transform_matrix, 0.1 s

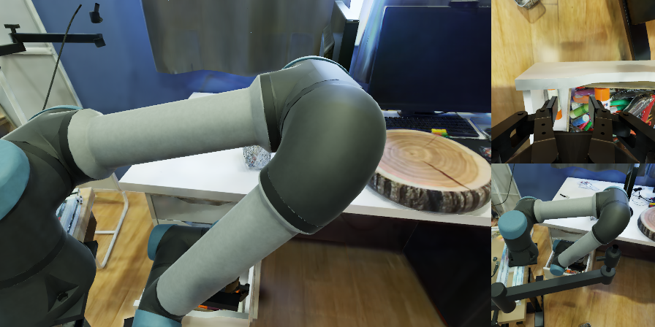R 288 73 -225, -6 10 -99, -92 39 9, 40. Camera 237 -313 490, 23 79 -57, 96 -27 1
matrix: -0.395 -0.917 -0.060 0.288 -0.916 0.388 0.102 0.073 -0.070 0.095 -0.993 -0.225; gripper: 0.040

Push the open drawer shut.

matrix: -0.396 -0.916 -0.069 0.288 -0.915 0.387 0.112 0.057 -0.076 0.108 -0.991 -0.225
